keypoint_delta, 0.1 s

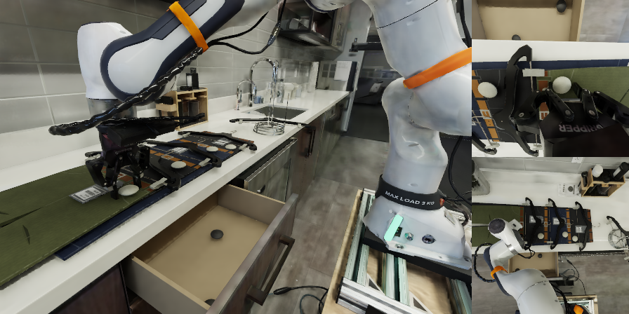R -252 286 478, 0 100 0, -51 0 -86, 57. Camera 523, 1 37 93, 100 -3 0

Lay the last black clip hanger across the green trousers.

R502495500499501496503501505
